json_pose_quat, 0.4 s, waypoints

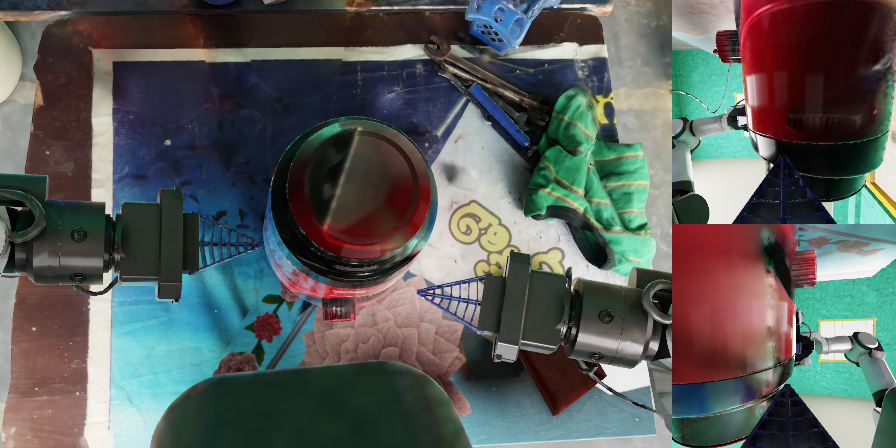R 221 -187 183, 29 92 -26, -96 30 0, 0. L 294 2 185, -5 -96 -27, 100 -6 0, 0. Camera 148 -13 977, 20 -10 -98, -10 -99 8
{"right": {"position": [0.221, -0.187, 0.183], "rotation": [0.490, -0.470, 0.639, 0.362], "gripper": 0.000}, "left": {"position": [0.294, 0.002, 0.185], "rotation": [0.415, 0.580, 0.547, -0.438], "gripper": 0.000}}

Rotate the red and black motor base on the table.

{"right": {"position": [0.219, -0.179, 0.181], "rotation": [0.488, -0.471, 0.641, 0.360]}, "left": {"position": [0.290, 0.003, 0.179], "rotation": [0.414, 0.581, 0.548, -0.437]}}
